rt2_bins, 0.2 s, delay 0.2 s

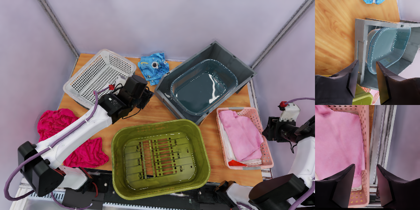R 272 -507 136, 56 0 -83, 9 -99 6, 43. L 375 48 200, 69 -16 -70, 57 -48 67, 35. Camera 39 -11 831, 42 2 -91, 8 -100 1

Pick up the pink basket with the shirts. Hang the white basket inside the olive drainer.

0 128 128 128 128 128 128 134 126 170 128 130 128 137 142
